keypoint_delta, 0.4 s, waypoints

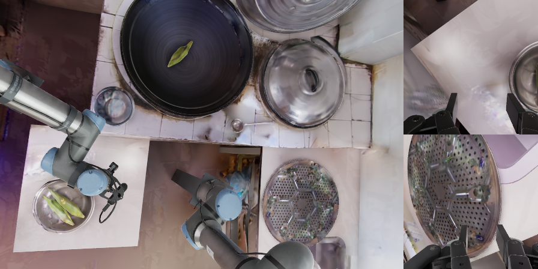R 736 1132 -535, 46 74 49, -52 67 -53, 34. L -56 1159 -130, 8 99 -6, -65 1 -76, 56. Camera 1551, 28 96 4, 96 -28 0

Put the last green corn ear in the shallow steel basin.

R500500500503497503498503498 L594454624506499493488500517
